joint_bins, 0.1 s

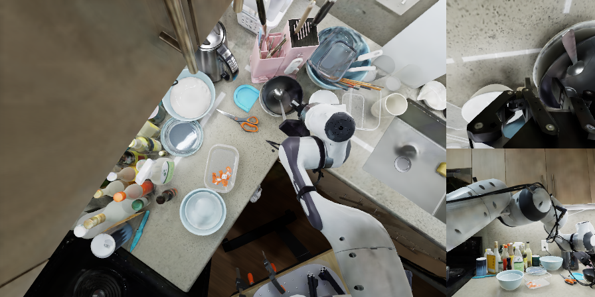R joints -22 54 -4 -69 -3 145 45, 769 -367 89, 30 -23 -93, 88 45 17, 32. Camera 718 3 861, 5 -3 -100, -44 -90 0

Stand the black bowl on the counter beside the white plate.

128 130 128 130 128 128 128 97
